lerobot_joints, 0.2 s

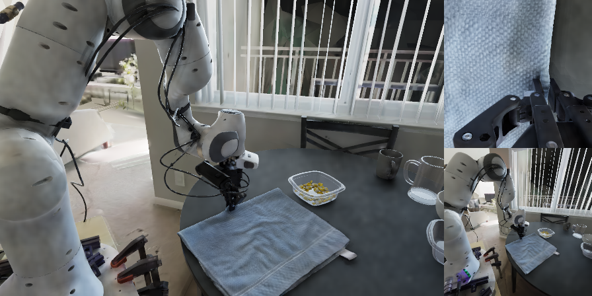R joints 8 32 4 -130 -5 162 14, 515 117 21, 1 -1 -100, -6 100 -1, 9. Camera 56 -496 594, 52 75 -41, 82 -57 0
{"j1.pos": 8.0, "j2.pos": 31.7, "j3.pos": 4.4, "j4.pos": -129.9, "j5.pos": -5.4, "j6.pos": 161.7, "j7.pos": 14.5, "grip.pos": 11}

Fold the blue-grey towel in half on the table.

{"j1.pos": 7.6, "j2.pos": 31.6, "j3.pos": 4.5, "j4.pos": -130.7, "j5.pos": -5.3, "j6.pos": 161.6, "j7.pos": 14.2, "grip.pos": 0}
